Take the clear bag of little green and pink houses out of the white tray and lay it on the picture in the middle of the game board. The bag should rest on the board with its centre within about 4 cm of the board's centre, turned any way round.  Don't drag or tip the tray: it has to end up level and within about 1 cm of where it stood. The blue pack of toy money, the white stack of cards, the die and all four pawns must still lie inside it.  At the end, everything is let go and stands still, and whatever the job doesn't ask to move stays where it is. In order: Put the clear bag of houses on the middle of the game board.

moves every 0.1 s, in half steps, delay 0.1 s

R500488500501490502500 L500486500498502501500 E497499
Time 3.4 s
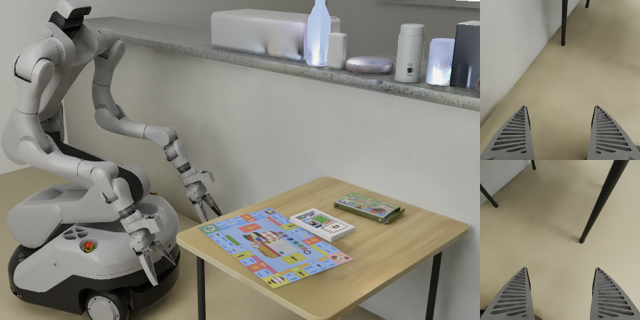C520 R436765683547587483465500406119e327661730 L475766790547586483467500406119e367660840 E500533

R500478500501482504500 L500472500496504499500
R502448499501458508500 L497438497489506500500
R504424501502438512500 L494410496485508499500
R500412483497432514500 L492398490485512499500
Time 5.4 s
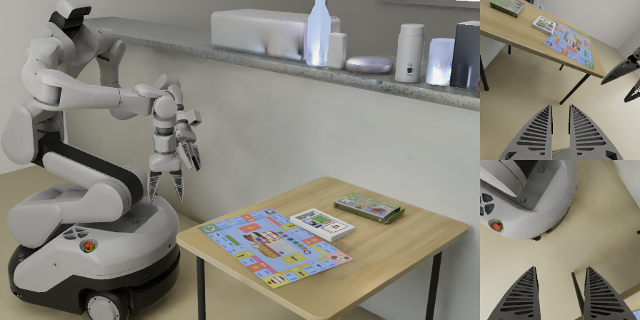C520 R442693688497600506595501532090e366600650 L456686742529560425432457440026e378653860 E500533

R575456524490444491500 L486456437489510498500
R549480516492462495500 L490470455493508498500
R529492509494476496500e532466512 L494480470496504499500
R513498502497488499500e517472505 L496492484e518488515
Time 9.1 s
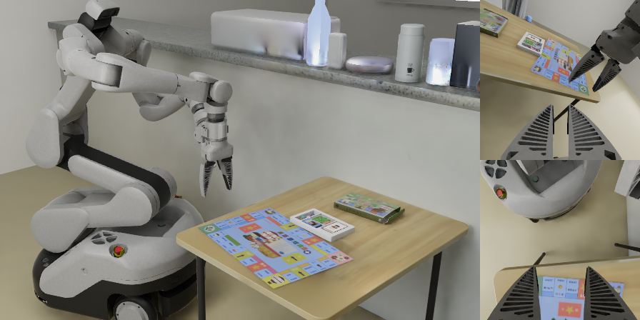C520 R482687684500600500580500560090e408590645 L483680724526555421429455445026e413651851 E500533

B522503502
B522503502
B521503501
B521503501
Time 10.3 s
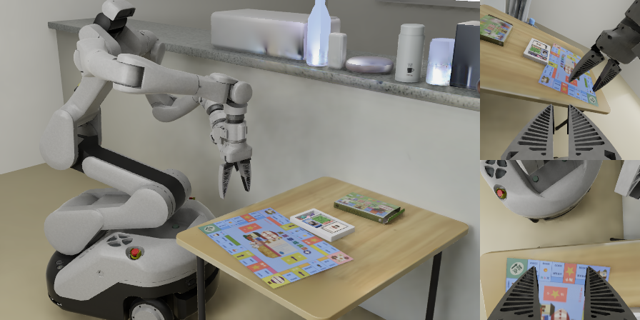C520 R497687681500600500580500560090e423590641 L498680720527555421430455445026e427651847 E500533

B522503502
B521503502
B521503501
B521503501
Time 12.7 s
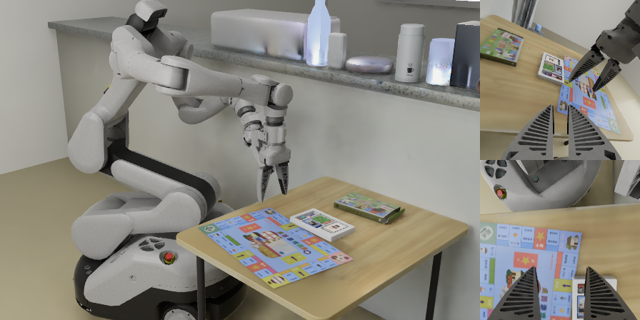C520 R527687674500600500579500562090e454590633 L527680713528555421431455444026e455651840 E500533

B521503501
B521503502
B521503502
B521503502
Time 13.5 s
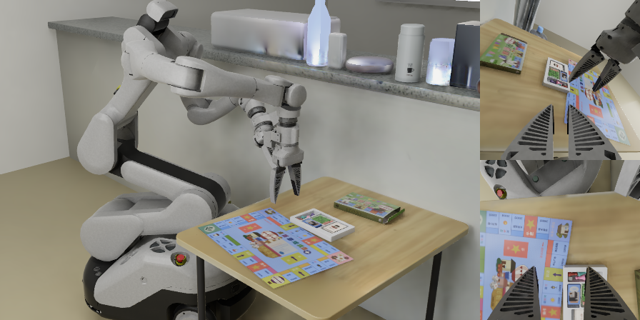C520 R537687672500600500579500562090e464590631 L537680711528555421431455444026e464651837 E500533

B522503502
B522503502
B522503501
B522503501
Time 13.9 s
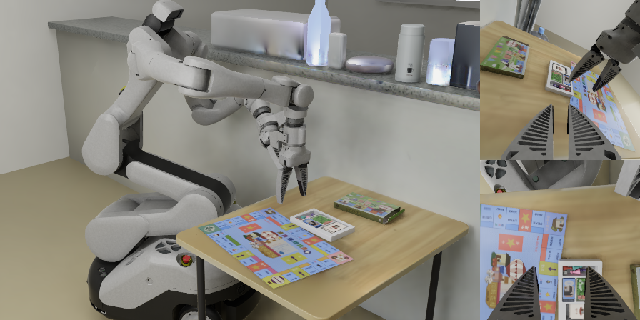C520 R543687671500600500578500562090e470590629 L542680710528555422431455443026e469651836 E500533

B521503502
B521503502
B521503502
B521503502
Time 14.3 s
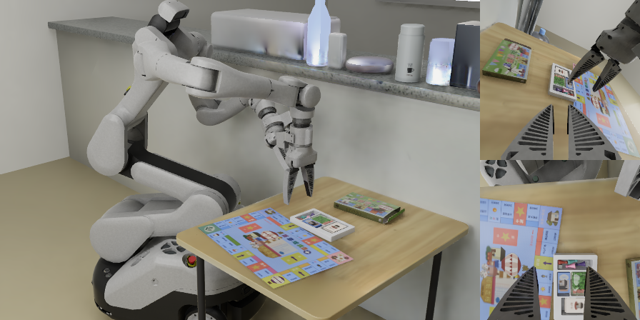C520 R548687670500600500578500562090e475590628 L547680709528555422431455443026e473651835 E500533

B522503501
B522503501
B522503502
B522503502
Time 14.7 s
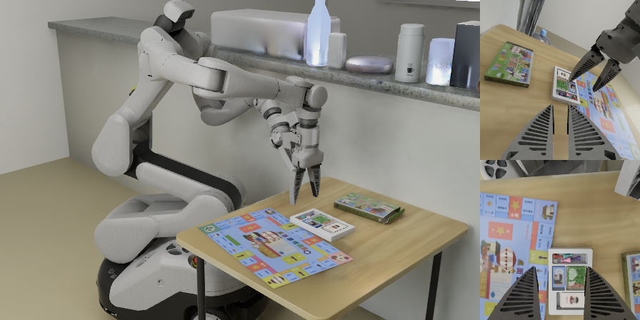C520 R553687669500600500578500563090e480590627 L552680708529555422431455443026e478651833 E500533

B522504502
B522504502
B517503501
B512503501
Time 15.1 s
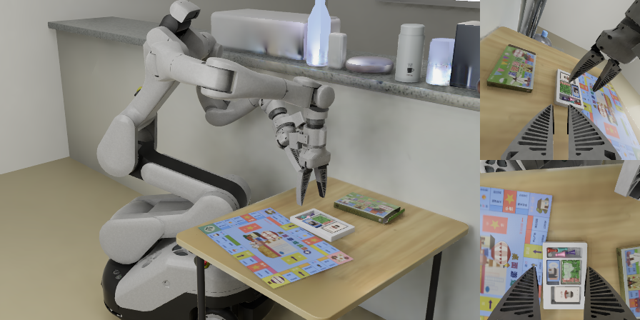C520 R558687668500600500578500563090e484590626 L557680707529555422431455443026e482651832 E500533

B507502500
hold
hold
hold
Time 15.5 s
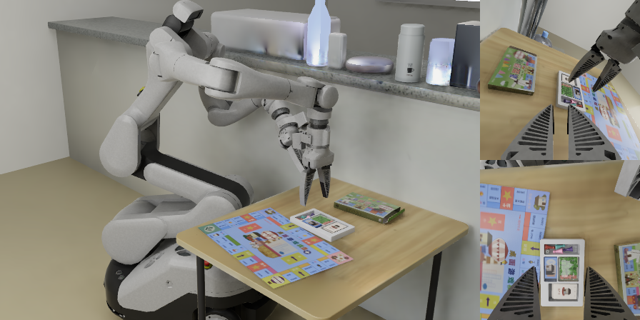C520 R560687667500600500578500562090e487591626 L558680706529555422431455443026e485652831 E500533

hold
R507520483497502503500 L499506477
R515540466495502506500 L499514456
R510562465494500506500 L502522426497502499500e543498483
R504570474495500506500e524502518 L507528408e557498474
R498556488e519488513 L519532421
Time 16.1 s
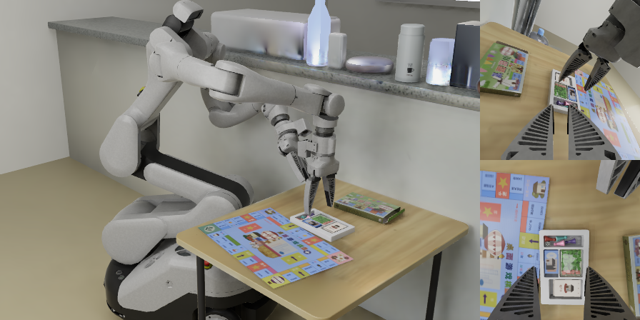C520 R561698662496600498579504562090e490592628 L557685693527555421431454444026e489653827 E500533

R511522496 L519528427
R506508500 L517518447499500498500
R497506499 L513510467e531496484
R496506499e507480502 L507502483e522494497
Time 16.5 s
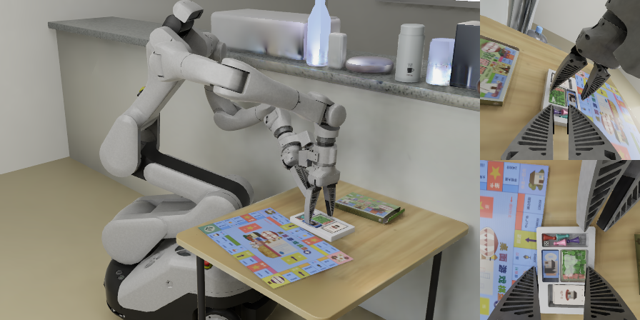C520 R563700661497600497578504562090e492591630 L559690682528555421431455444026e496653821 E500533

R496506499e507480502 L507500496
R508494500
R500500500 L499498496
R494504495 L497498497
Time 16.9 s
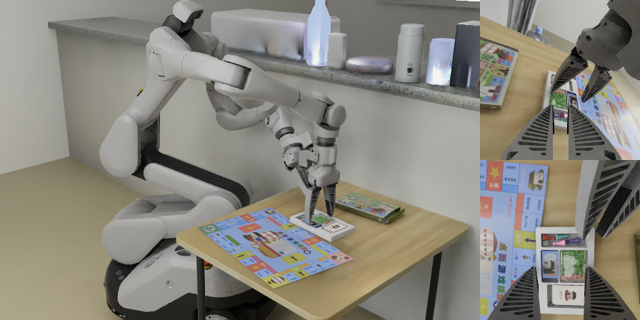C520 R563700662497600497578504562090e492589630 L560690682528555421431455444026e497653821 E500533

R495504497 L497498497
hold
hold
hold
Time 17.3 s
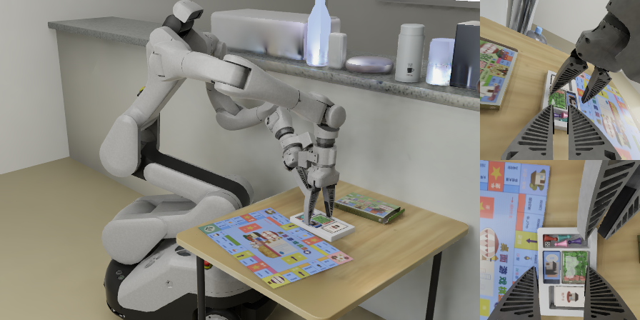C520 R562701661497600497578505562090e492589630 L560690681528555421430455444026e498653821 E500533

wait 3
R500504500
R500506500
R497506499
R497506499e508480504
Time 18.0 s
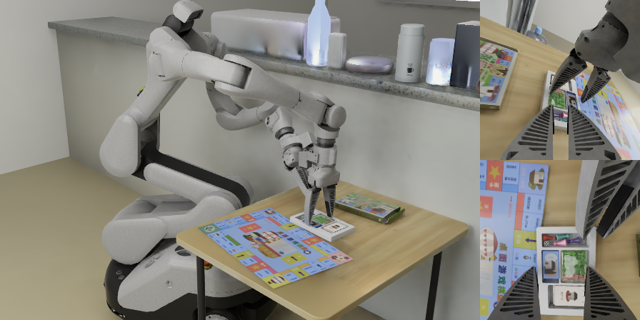C520 R562701661497600497579504562090e493588630 L560690681528555421430455444026e498653821 E500533

R497508499e510476505
R500500500500500500500
R500500500
hold
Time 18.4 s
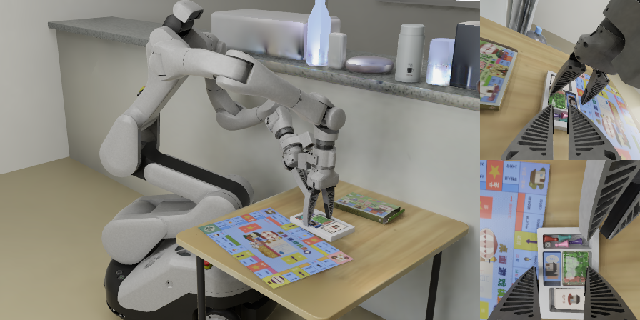C520 R561702661496600497579505561090e493586630 L560690681528555421430455444026e498653821 E500533

hold
R496502499
R493502498
R492502496
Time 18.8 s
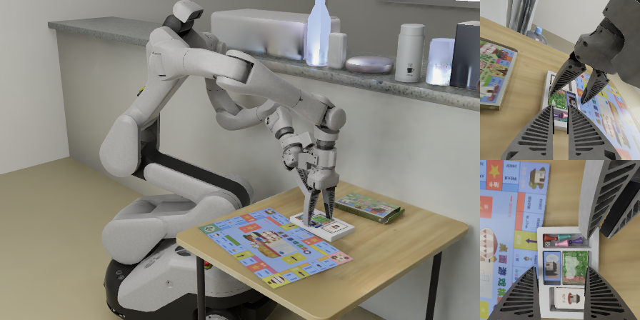C520 R561702661496600498579505561090e493585630 L560690681528555421430455444026e498653821 E500533

R492502496e499482498
R497500497e502482499
R502494499
hold
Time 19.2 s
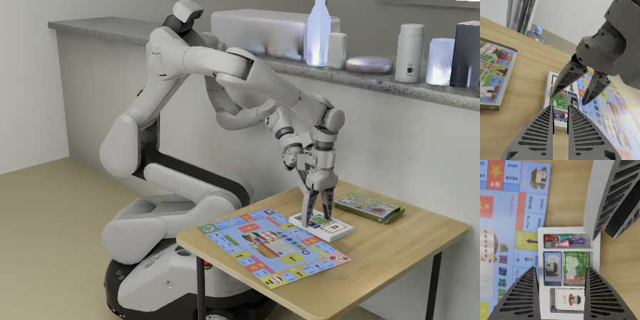C520 R561703660496600497579505561090e493584630 L560690681528555421430455444026e498653821 E500533

hold
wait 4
R500494500 L496500499
R500488500 L489498497501502502500
R498478501 L491500499
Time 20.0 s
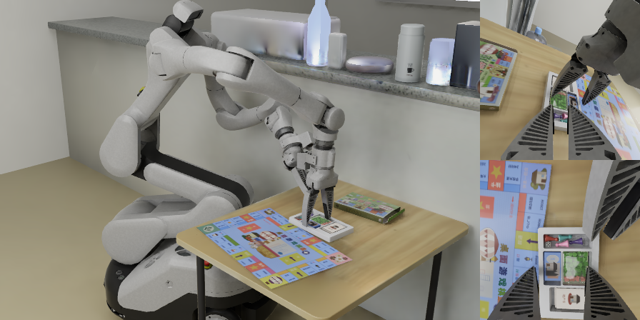C520 R560702660496600498579505562090e493583630 L559690681527555421430455445026e498653821 E500533

R498470501499498498500
R500488500e500474500 L503502501
R501508497e506484506 L503502501
R507508502 L503502503e509492510
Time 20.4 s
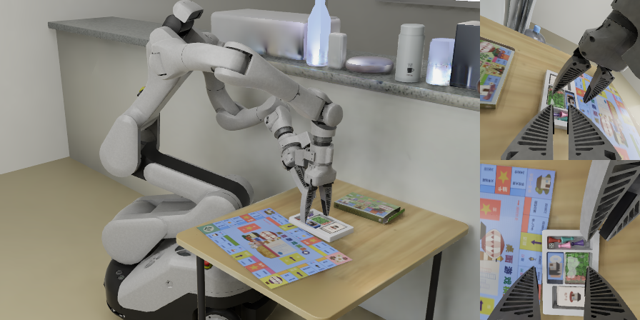C520 R559700661496600498578504563090e492580629 L558690681527555421430454445026e498653821 E500533

R506508500 L503502503e510492512
R503506497 L505504503
R501506497
R501506497
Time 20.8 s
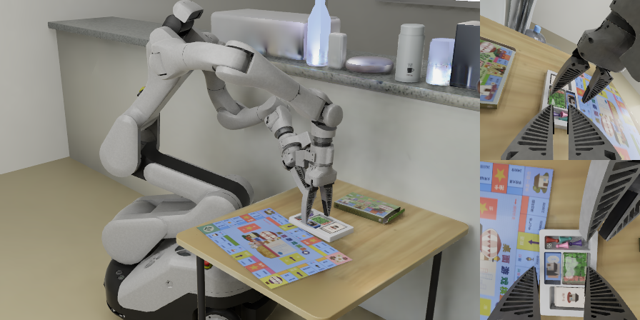C520 R560700661497600498578504563090e493579630 L559690681527555421430454445026e499652822 E500533

R501504497
R501504497
R499504498
R499504498
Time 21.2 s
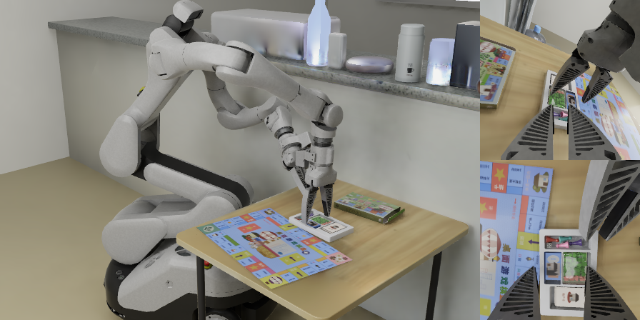C520 R560700661497600497578504562090e493580630 L559690681527555421430455445026e499652822 E500533

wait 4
R502502499
R502504499
R500506500
R500506500
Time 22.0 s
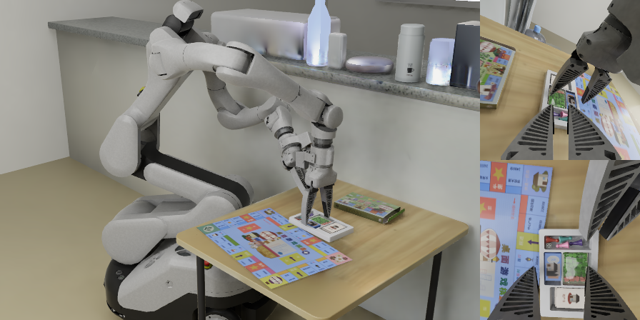C520 R560701661497600498578504562090e493580630 L559690681527555421430454445026e499652822 E500533

R501506497
R501504497e506488506
R499504498e506488506
R505496503
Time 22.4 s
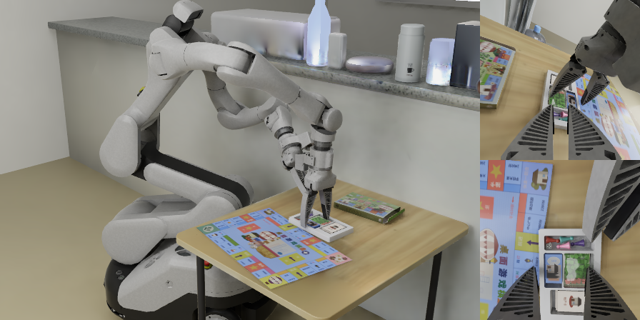C520 R560703660497600497578505562090e494580631 L559690681527555421430454445026e499652822 E500533

R503498503
R503500501
R501502502
R499504503
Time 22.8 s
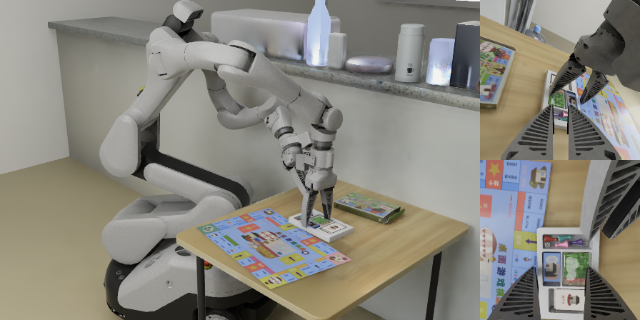C520 R560703660497600497578504562090e494579631 L559690681527555421430454445026e499652822 E500533

R497506503
R497506503
R498504501
R498504501
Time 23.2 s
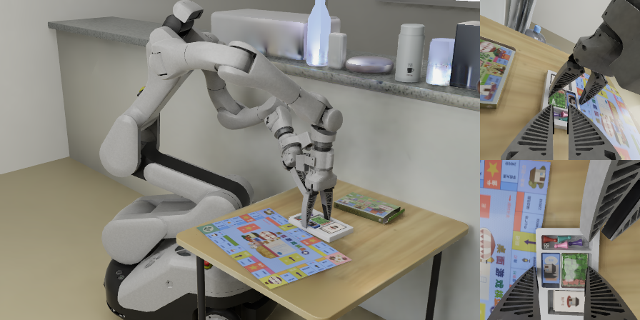C520 R560704660497600497578504562090e494580631 L559690681527555421430454445026e499652822 E500533

R498506501
R498506501
R498506501e506494505
R498508501e506494505
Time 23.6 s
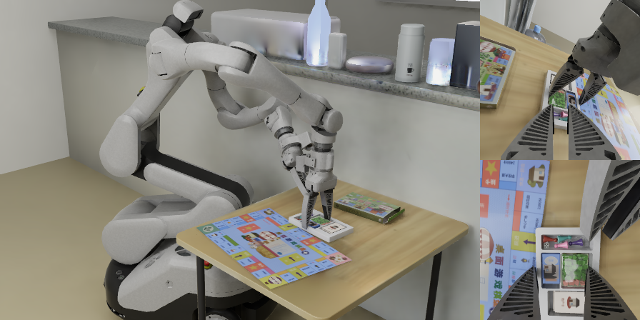C520 R560705660497600497578504562090e495580631 L559690681527555421430455445026e499652822 E500533

R500500500
hold
hold
R498496501
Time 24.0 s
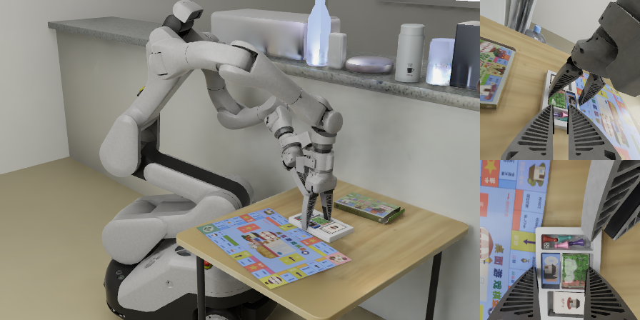C520 R560705660497600497578504562090e495579632 L559690681527555421430455445026e499652822 E500533

R498494501
R498494501
R498494501
R498496501
R499498503
R497502503
R497500503500500500486 L501502497
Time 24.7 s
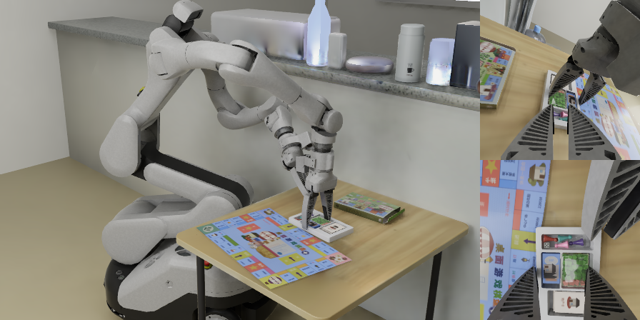C520 R560705660497600497578504562090e495579632 L559690681527555421430455445026e499652822 E500533

R499500503500502500486 L503504495
R498500501500502500490 L504506492
R497498499502500499491 L503506491
R497498499503500497490 L503506489
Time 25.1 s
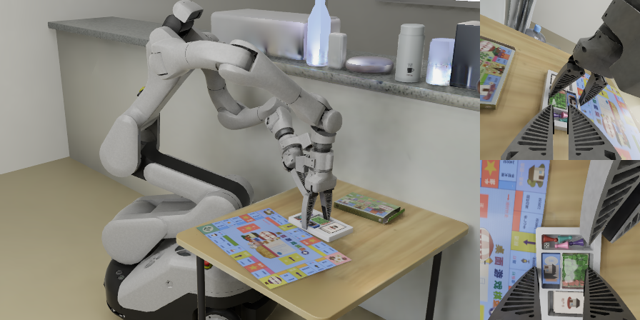C520 R560705660497600497579504562086e494579631 L559691680527555421430455444026e500652821 E500533

R497496499505500494490 L504506486
R499492498509500489490 L506508486
R501490496512500484490 L505508484
R500488494515500481490 L505508484499500498500
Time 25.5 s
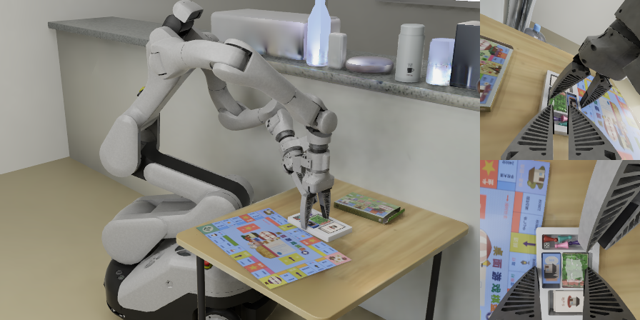C520 R559704661505600504578494562085e488577626 L560693677527555421430455444026e501652819 E500533

R500486494516500478490 L507508483
R498486492518500476485 L506506486
R496486493518500476487 L505506488
R496488493515502481487 L503504491
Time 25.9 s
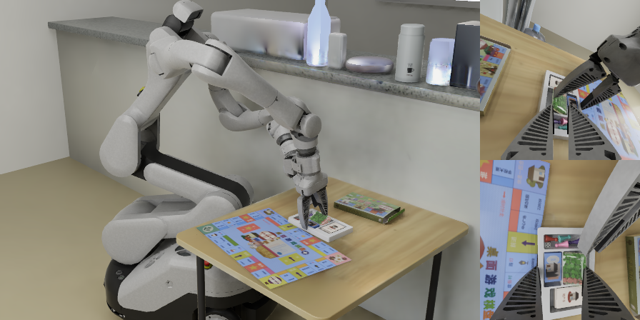C520 R559702660521596516575474560078e475577619 L561694675527555421430455445026e502652817 E500533

R496490493512502486489 L503502495
R497494497506500494490 L503500497
R497498497501500497492
R499500498500498500493
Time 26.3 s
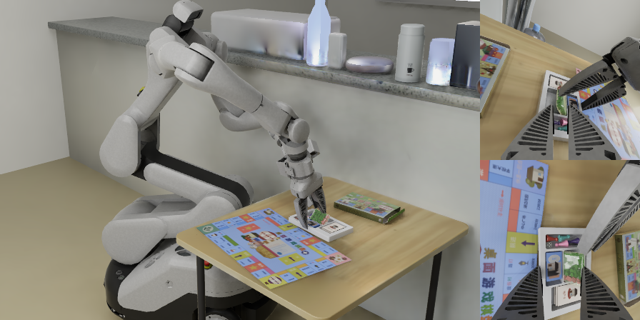C520 R559700660527594521574466558073e466579616 L561695674527555421430455444026e502652817 E500533

R499502498500498500493
hold
hold
R497502499498500501504
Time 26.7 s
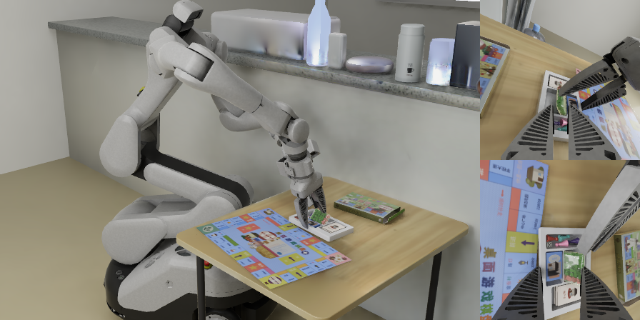C520 R559700660527594521574465558072e466579616 L561695674527555421430455445026e502652817 E500533

R497502497
R497502497
R497502497 L502508487
R497504497 L505516475500498500500
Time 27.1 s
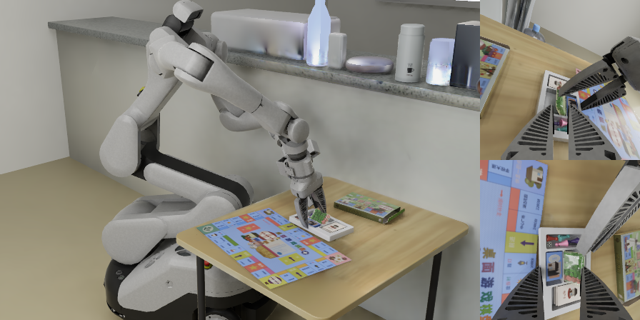C520 R559700660528594521574465558072e466579616 L561695673527555421430455445026e502653816 E500533

R497504497 L509516474
R497502497 L509516476
R497502497 L507510483500500500493
R497504497 L505506490500500500493
